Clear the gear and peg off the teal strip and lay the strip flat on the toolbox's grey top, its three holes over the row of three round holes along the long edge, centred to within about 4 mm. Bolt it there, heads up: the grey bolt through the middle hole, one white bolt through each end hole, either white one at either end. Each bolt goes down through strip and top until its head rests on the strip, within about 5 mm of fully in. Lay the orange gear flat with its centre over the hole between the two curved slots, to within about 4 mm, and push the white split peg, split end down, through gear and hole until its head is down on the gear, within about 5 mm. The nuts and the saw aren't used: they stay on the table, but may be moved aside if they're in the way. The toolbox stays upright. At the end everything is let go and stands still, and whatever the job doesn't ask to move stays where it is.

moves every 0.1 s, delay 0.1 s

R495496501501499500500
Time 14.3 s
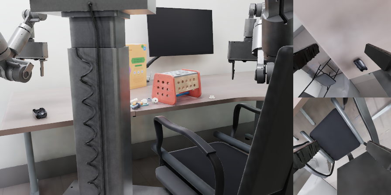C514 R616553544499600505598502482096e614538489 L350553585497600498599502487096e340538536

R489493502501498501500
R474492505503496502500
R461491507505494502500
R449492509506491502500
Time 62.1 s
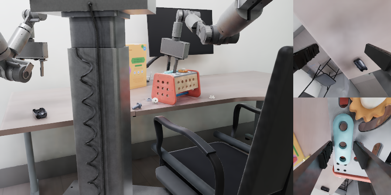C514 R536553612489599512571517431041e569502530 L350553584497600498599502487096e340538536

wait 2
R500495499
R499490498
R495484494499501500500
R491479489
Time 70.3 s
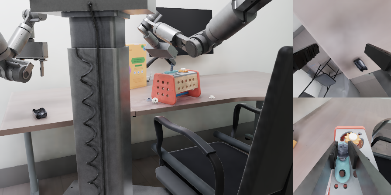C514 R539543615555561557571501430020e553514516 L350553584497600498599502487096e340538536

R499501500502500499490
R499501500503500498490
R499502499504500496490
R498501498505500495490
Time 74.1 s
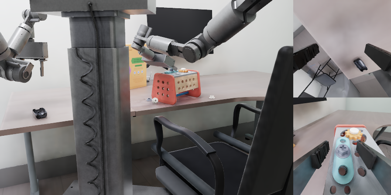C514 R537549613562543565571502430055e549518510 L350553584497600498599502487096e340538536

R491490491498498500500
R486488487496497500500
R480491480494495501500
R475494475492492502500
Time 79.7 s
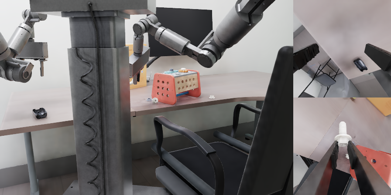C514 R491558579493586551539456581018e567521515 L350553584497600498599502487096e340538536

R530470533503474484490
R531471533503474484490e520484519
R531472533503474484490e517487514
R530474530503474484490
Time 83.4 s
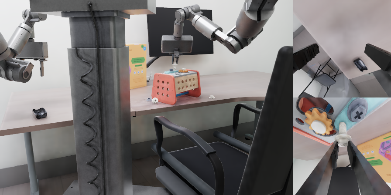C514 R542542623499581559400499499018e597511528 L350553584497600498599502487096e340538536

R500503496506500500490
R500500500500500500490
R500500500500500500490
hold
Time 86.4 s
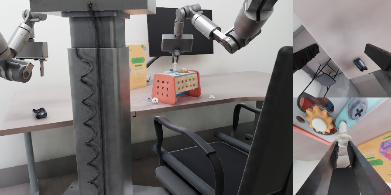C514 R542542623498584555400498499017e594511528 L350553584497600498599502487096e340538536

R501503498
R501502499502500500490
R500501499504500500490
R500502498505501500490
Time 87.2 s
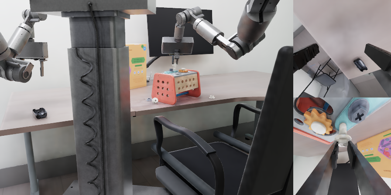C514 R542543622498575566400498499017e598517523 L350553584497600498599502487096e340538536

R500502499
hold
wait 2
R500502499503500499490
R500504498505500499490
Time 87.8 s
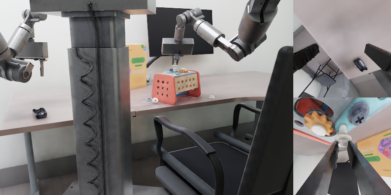C514 R542543621498574567400499499017e599519521 L350553584497600498599502487096e340538536

R501507497505500500490
R501508497504500500490
R501509498
R500509500
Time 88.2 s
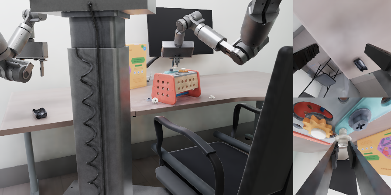C514 R542546620498570571400499499018e601522518 L350553584497600498599502487096e340538536

R500507500
R500506500
R500505500
R500504499
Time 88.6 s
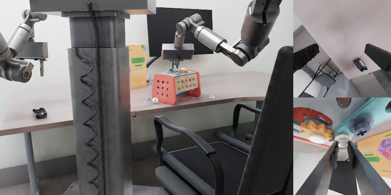C514 R542549621499570571400499499018e601523517 L350553584497600498599502487096e340538536

R500502500
hold
hold
hold
R500500500500501500514
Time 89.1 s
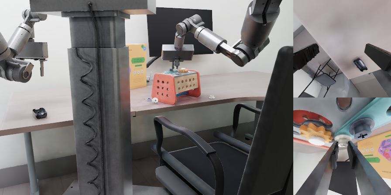C514 R542549620499570571400499499018e601523517 L350553584497600498599502487096e340538536

R500500500500501500508
hold
hold
hold
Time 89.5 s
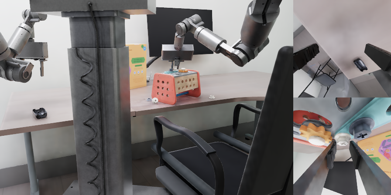C514 R542549620499570571400499499026e600523517 L350553584497600498599502487096e340538536

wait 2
R500495498
R500491496500501501500
R497486491500505505500
R494483487499508508500
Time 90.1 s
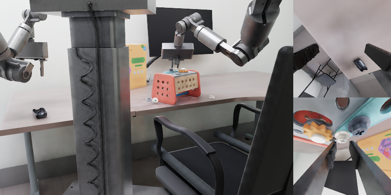C514 R542545618499570571400496503026e599523517 L350553584497600498599502487096e340538536

R489486483499513513500
R486489479500518517500
R482494475500522521500
R480496473499526524500
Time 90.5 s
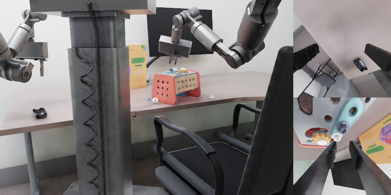C514 R537540610501571571409471530025e591526513 L350553584497600498599502487096e340538536

R478499471499527525500
R477500471500527525500
R478503470499528525500
R478505470499528525500
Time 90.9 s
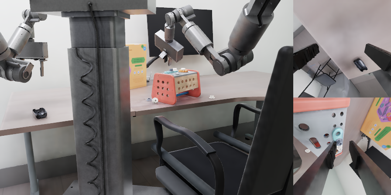C514 R528540597504572569447443563025e576532503 L350553584497600498599502487096e340538536

R478508471500528525500
R479511472501529525500
R481517474500529525500
R482522475500528525500
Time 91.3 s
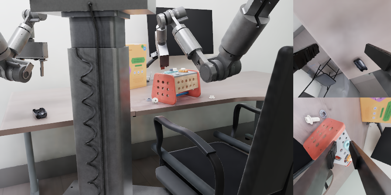C514 R520545586506574567504432574025e561537489 L350553584497600498599502487096e340538536

R485528477500528525500
R487533479500528524500
R490537481500528523500
R491540483499527523500
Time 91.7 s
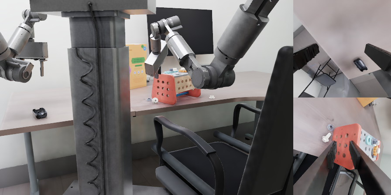C514 R515558578507575566558443559025e553540473 L350553584497600498599502487096e340538536

R493541487499525521500e498504478
R495540490500523519500e503505485
R498535496500517514500
R499532499499513510500
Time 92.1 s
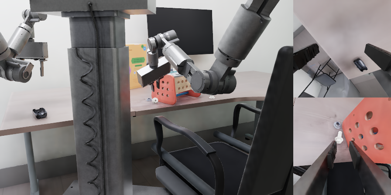C514 R512574574507578563587465534025e551541465 L350553584497600498599502487096e340538536

R500522503499508506500
R500514505500503502500e508502508
R500507503e508502507
R502502501
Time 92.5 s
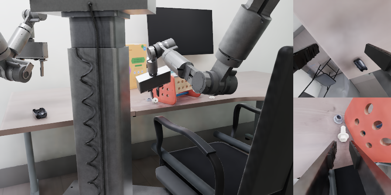C514 R512581576507578562591470527025e552542465 L350553584497600498599502487096e340538536

hold
hold
R500503503499500500507
R501507505499501500507
R502511509
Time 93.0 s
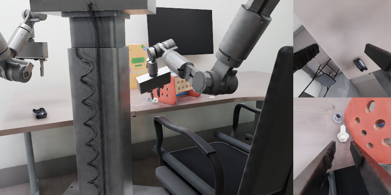C514 R512583577508579561591470527032e553542466 L350553584497600498599502487096e340538536

R502514511499500500500
R502512510e508500514
R502510508e508500513
R502507506
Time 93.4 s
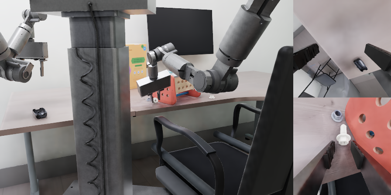C514 R513588581508579561592470527032e554541470 L350553584497600498599502487096e340538536

R501504504
R501502502
hold
hold
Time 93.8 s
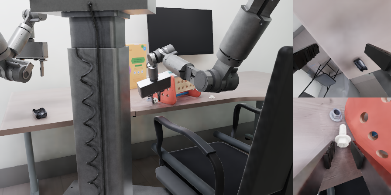C514 R513589582508579561591470527032e555541471 L350553584497600498599502487096e340538536

hold
R500500500500500500468
R500500500500500500468
R500500500500500500482
R500500500500500500482
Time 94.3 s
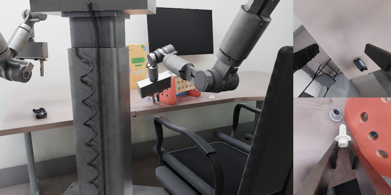C514 R513589582508579561591470527018e555541471 L350553584497600498599502487096e340538536

R500500500500500500482
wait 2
R498492498499501501490
R496483496
R493467496499504506490
R492455495499508511490
R491447497497513517490
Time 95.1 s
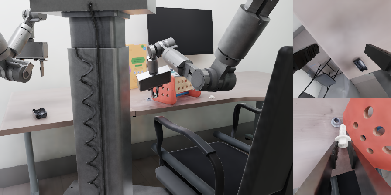C514 R511576579505581559595479521018e551539473 L350553584497600498599502487096e340538536

R492444498496517521490e485487518
R493444501494519523490e487484525
R496446504493520523490
R498450507491523524490
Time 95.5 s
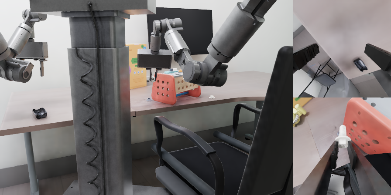C514 R509553579492586551599513493018e544532481 L350553584497600498599502487096e340538536

R501454509488524525490e488474537
R506462515485526525490e497472545
R512469521482528524490
R514478524480529523490
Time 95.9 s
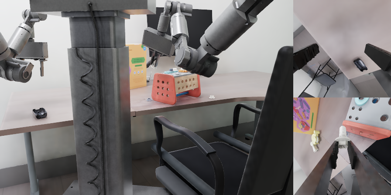C514 R512537585476590536576540449018e540520497 L350553584497600498599502487096e340538536

R517485527478529521490e512469546
R519490528476528518490e522469549
R523493530475528516490
R520497528477526514490
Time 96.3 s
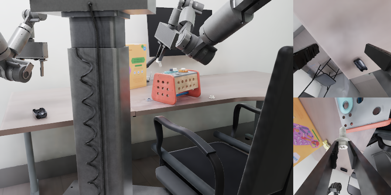C514 R520533596462591515533529410018e545506515 L350553584497600498599502487096e340538536

R518500525478523511490
R515505519482517508490
R512509516486513506490e528486521
R507511509492508503490e520496512
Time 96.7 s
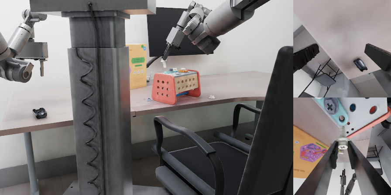C514 R525536605452588502503504400018e553496526 L350553584497600498599502487096e340538536

R505511504497503501490
R501507501
hold
hold
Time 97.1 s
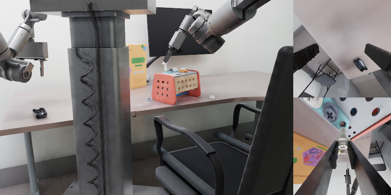C514 R527539606452588501501502400018e557495529 L350553584497600498599502487096e340538536

hold
R503503500500500498490
R506506500500500496490
R505505500500500497490
R501503500
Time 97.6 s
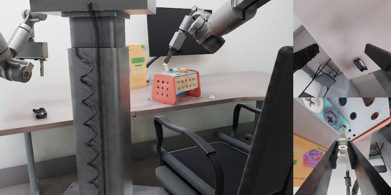C514 R528540606455589501501502400018e557495529 L350553584497600498599502487096e340538536

R500502500
R499502500
R499502500
R499502500
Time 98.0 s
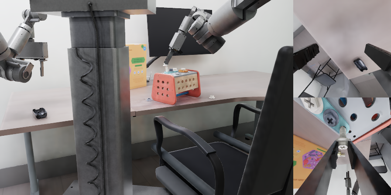C514 R528541606455589501501502400018e558496528 L350553584497600498599502487096e340538536

R499502500
R500502500
R501502500
R501502500
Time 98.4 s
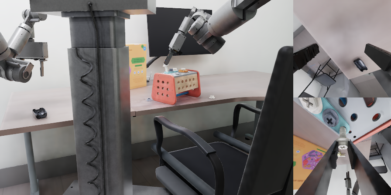C514 R528542606455589501501502400018e558496528 L350553584497600498599502487096e340538536

R500502500
R500502500500500502490
R501502500500500504490
R502502500500500505490e510507500
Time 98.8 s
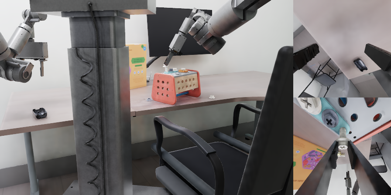C514 R528543606452588501500501400018e559497528 L350553584497600498599502487096e340538536

R502502500500500506490e512507500
R504503500500500507490
R504502500500500507490
R503502500500500504490
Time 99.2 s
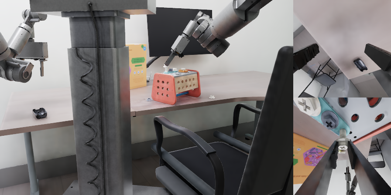C514 R529543606444583501500502400018e562499528 L350553584497600498599502487096e340538536

hold
hold
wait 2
R501502500500500502490
R502504500500500504490
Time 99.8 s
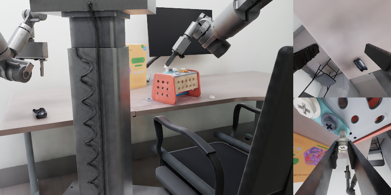C514 R529544606442581501500502400018e564500528 L350553584497600498599502487096e340538536

R502506500500500504490
R502507500500500504490
R501507500
R500507500
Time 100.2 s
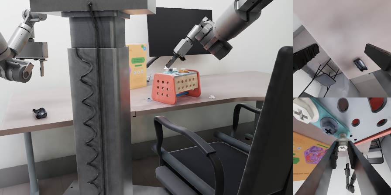C514 R530547606438578501500502400018e565502527 L350553584497600498599502487096e340538536

R500507500
R500506500
R500504500
R500503500
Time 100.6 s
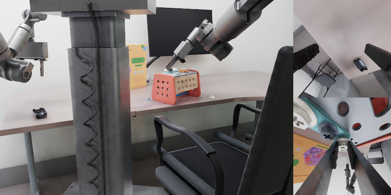C514 R530549606438578501500502400018e566503527 L350553584497600498599502487096e340538536

hold
hold
hold
hold
R500500500500500500514
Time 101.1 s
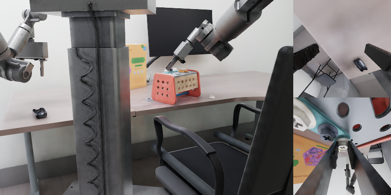C514 R530549606438578501500502400018e566503527 L350553584497600498599502487096e340538536

R500500500500500500512
hold
hold
hold
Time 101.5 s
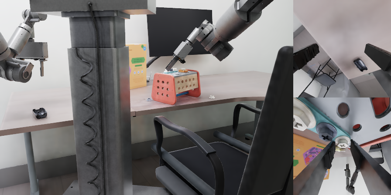C514 R530549606438578501500502400030e566503527 L350553584497600498599502487096e340538536

hold
R501496500
R502492500
R504484500
R506477500
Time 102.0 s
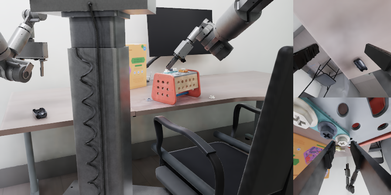C514 R531546606437578501500501400030e566501528 L350553584497600498599502487096e340538536

R508468501
R509462501
R508463501
R507467501
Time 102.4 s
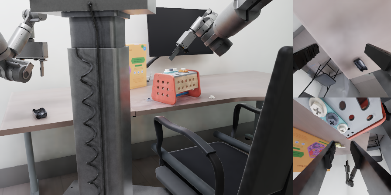C514 R535531606437578501500501400030e566497531 L350553584497600498599502487096e340538536

R505477501
R504485501
R502493500
hold
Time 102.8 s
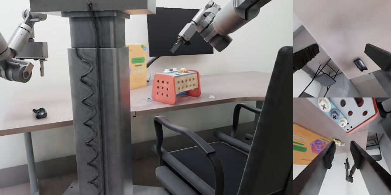C514 R536524606437578501500502400030e566493533 L350553584497600498599502487096e340538536

hold
hold
hold
hold
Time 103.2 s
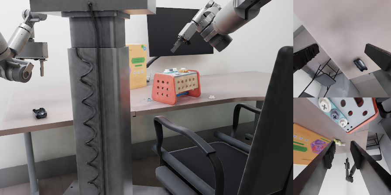C514 R536524606437578501500502400030e566493533 L350553584497600498599502487096e340538536

hold
hold
hold
hold
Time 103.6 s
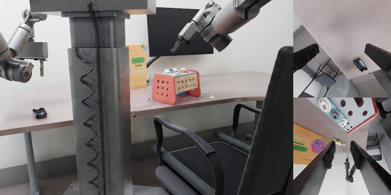C514 R536524606437578501500502400030e566493533 L350553584497600498599502487096e340538536

hold
hold
hold
hold
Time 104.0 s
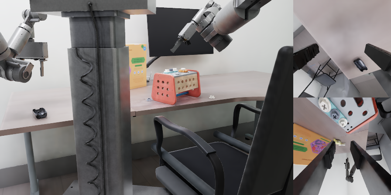C514 R536524606437578501500502400030e566493533 L350553584497600498599502487096e340538536

done
